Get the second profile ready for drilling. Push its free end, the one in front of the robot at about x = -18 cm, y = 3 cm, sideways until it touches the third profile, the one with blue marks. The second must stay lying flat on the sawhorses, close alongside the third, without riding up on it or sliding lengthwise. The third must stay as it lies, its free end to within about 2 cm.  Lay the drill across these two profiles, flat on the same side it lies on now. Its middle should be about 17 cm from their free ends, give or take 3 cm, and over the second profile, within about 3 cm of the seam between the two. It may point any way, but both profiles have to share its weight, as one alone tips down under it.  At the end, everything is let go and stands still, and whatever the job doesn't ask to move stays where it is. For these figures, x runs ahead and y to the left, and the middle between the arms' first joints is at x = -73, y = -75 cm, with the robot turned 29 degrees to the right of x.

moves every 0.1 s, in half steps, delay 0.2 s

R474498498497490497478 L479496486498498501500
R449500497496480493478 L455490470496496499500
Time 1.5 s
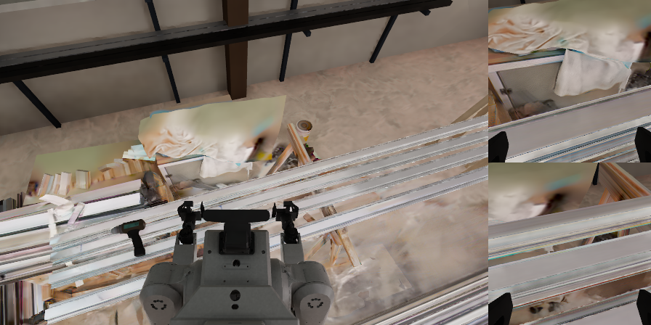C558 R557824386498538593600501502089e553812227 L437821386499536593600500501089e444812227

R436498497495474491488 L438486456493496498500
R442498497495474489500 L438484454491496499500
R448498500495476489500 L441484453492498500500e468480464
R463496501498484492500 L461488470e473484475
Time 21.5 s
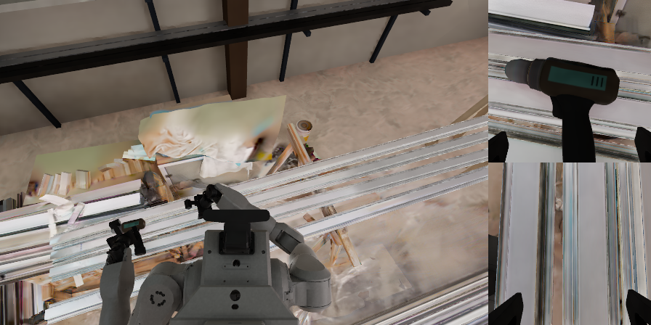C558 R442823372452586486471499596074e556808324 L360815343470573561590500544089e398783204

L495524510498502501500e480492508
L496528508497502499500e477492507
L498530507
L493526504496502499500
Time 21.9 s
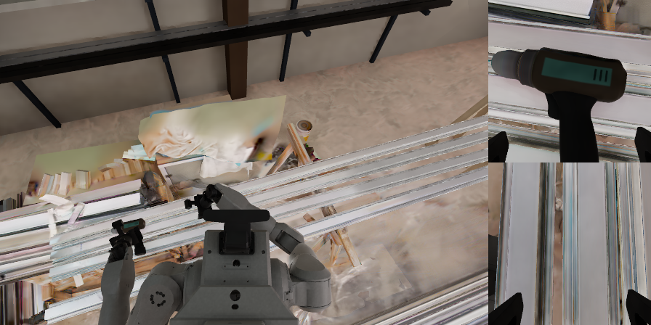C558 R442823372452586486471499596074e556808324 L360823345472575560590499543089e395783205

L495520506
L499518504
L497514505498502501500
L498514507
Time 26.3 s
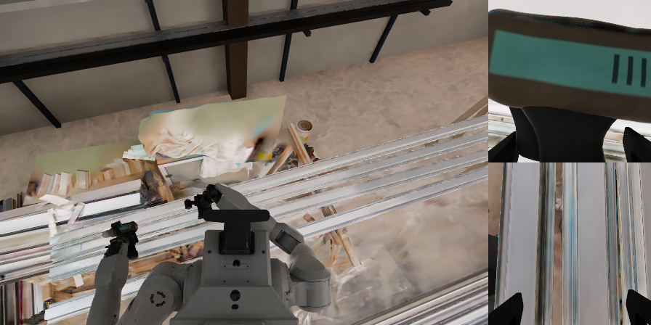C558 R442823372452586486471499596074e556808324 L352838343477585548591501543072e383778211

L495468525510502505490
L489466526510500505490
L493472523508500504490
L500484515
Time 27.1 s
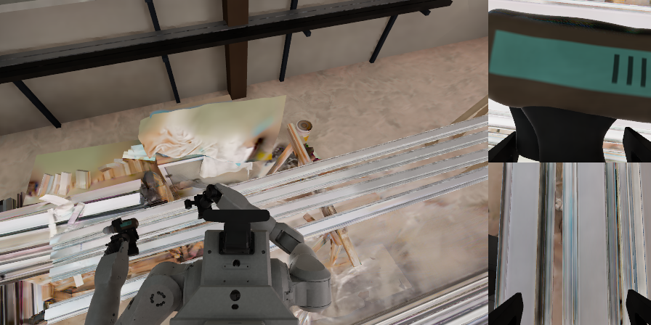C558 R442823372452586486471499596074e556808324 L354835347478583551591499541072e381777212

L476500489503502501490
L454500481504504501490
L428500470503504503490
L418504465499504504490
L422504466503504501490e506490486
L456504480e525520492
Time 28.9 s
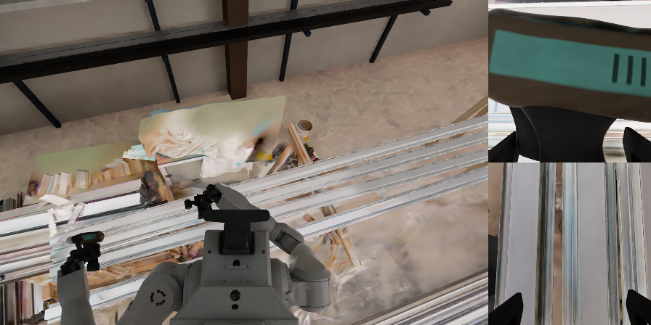C558 R442823372452586486471499596074e556808324 L311836330482578560596500529072e381774209

L488526502e535558525
L492514502506496498490e536554520
L497514499505496496490
L499512496
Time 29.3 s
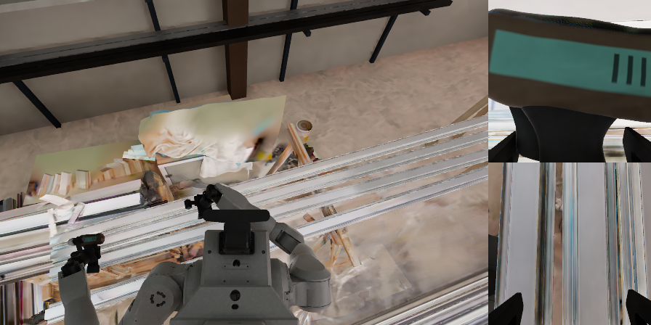C558 R442823372452586486471499596074e556808324 L310841329483578560596500528072e384779211

L497514497e518526511
L499510498e523530514
L504510499505498494490
L505510496
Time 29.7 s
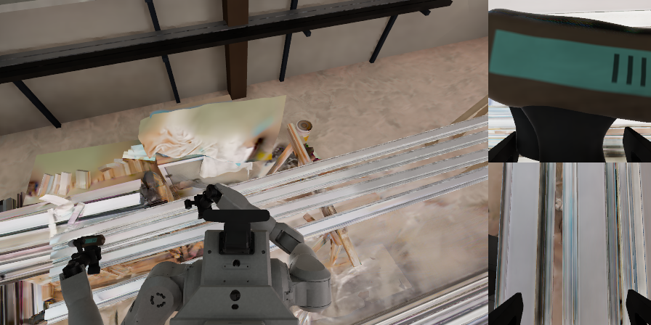C558 R442823372452586486471499596074e556808324 L309844328482578560596500528072e387783213

L500510494
L499508496e519522509
L499506498e518522511
L499506498
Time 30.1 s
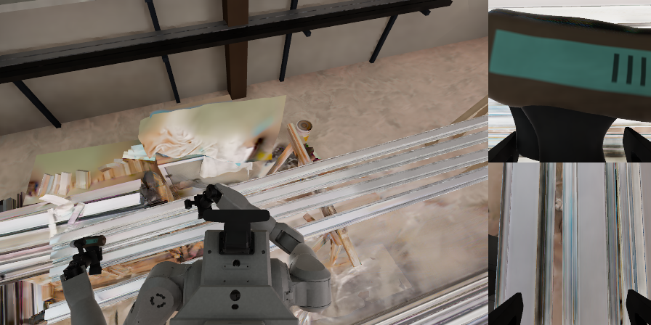C558 R442823372452586486471499596074e556808324 L310845328484577561596498527072e389786214

L501504497
L501504497
L501504497
L501504497
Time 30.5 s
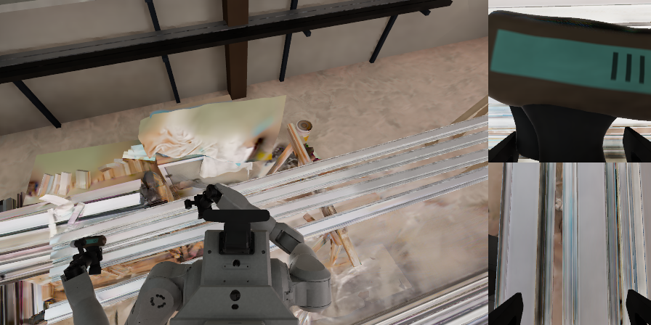C558 R442823372452586486471499596074e556808324 L310846328483577562596498528072e391788215

L501502497
hold
hold
L501502497498500501519
L501502497498500501519
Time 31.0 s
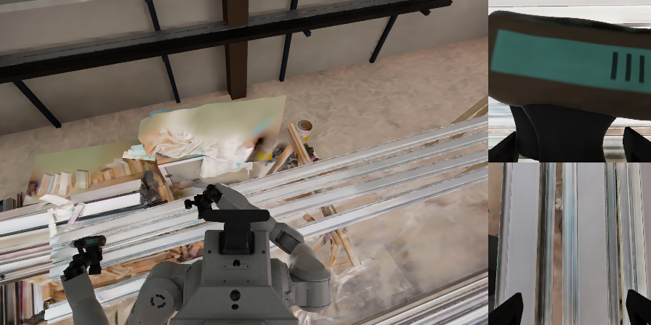C558 R442823372452586486471499596074e556808324 L310846328484577562596498528072e391788215

L501502497500500500517
L504516492
L506518492
L506514494
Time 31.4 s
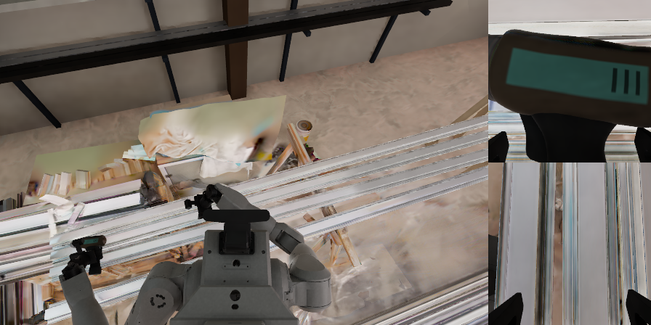C558 R442823372452586486471499596074e556808324 L309843329483575563596498528089e391788215

L502508493
L503478489
L505450482
L500416466
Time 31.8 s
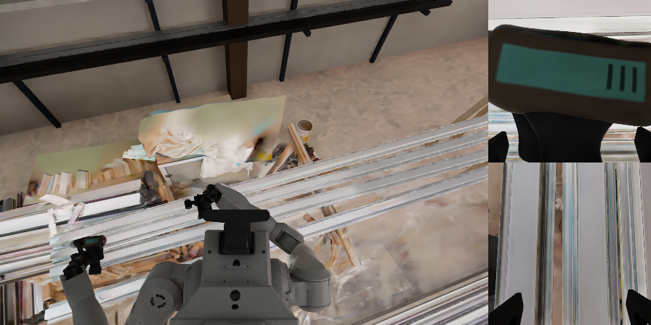C558 R442823372452586486471499596074e556808324 L310844329483576563596498528089e391787214

L497400457498502501500
L482404441496504499500e502470466
L469410434494504500500e495470472
L456414434
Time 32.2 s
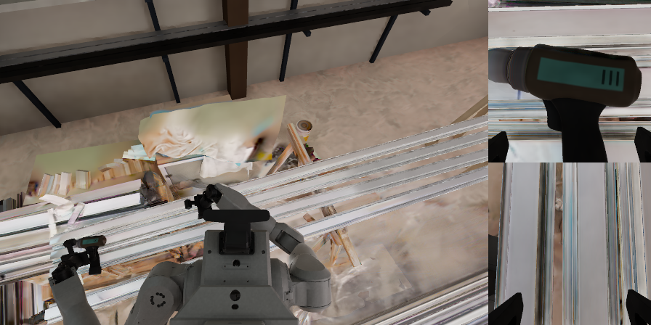C558 R442823372452586486471499596074e556808324 L308827323484576563596499527089e390782209

L460418433494502500500
L460416431494504500500
L454410435494506500500e478462484
L471446461e489490499
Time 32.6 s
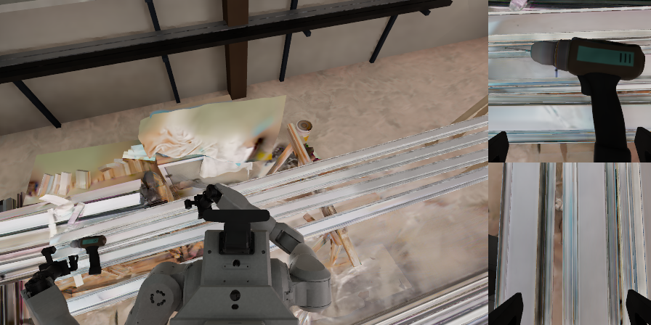C558 R442823372452586486471499596074e556808324 L300810309484578561597499526089e389775203

L489488491
L511512507
L505502503
hold
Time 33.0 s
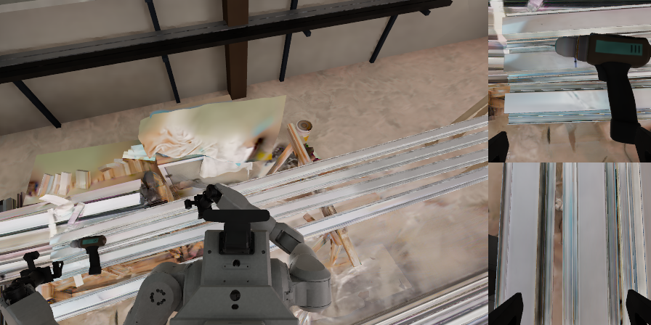C558 R442823372452586486471499596074e556808324 L295801302485579559597500524089e386770201

hold
hold
hold
hold
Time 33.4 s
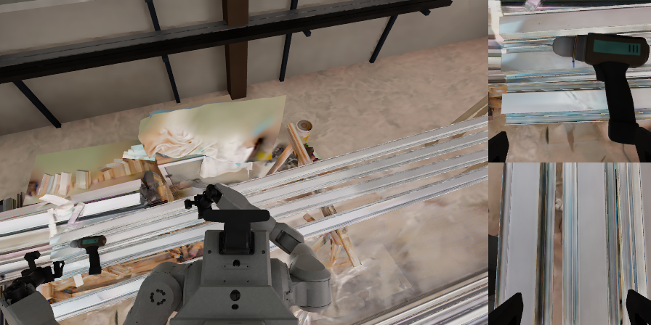C558 R442823372452586486471499596074e556808324 L295801303485579559597500524089e386770202

hold
hold
hold
hold
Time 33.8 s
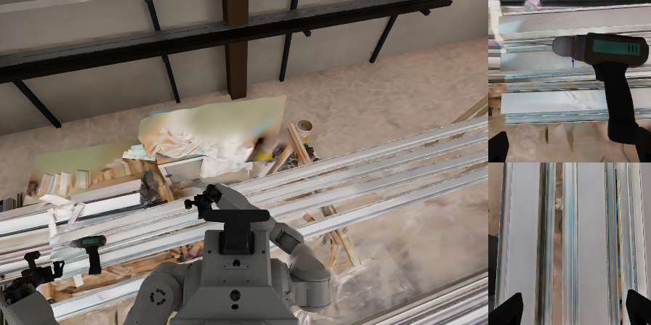C558 R442823372452586486471499596074e556808324 L295801303486579559597500524089e386770202

hold
hold
hold
hold
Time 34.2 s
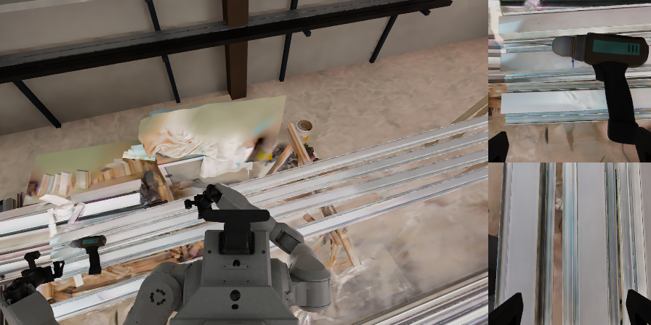C558 R442823372452586486471499596074e556808324 L295801303486579559597500524089e386770202

hold
hold
hold
hold
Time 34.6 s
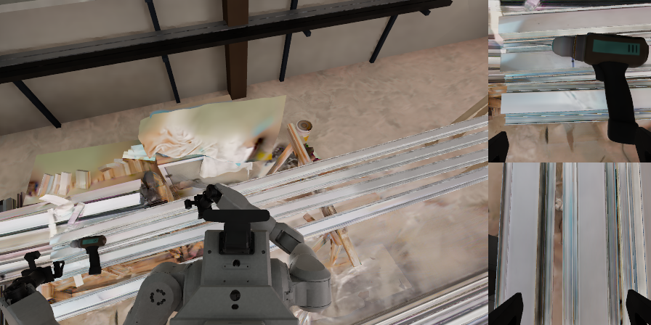C558 R442823372452586486471499596074e556808324 L295801303486579559597500524089e386770202

done
